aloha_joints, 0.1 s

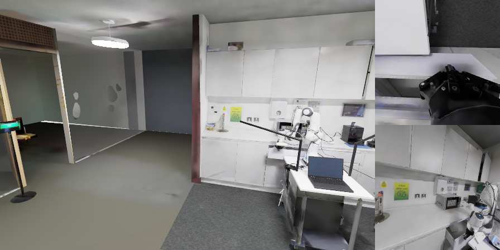R joints 42 5 23 -156 -49 160 111, 171 363 -82, 26 -1 -97, 0 100 -1, 0. Camera -2714 901 913, 94 27 -23, 28 -96 0
[0.731, 0.079, 0.398, -2.716, -0.861, 2.791, 1.943, 0.00]

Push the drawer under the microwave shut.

[0.726, 0.162, 0.311, -2.616, -1.155, 2.751, 2.129, 0.00]
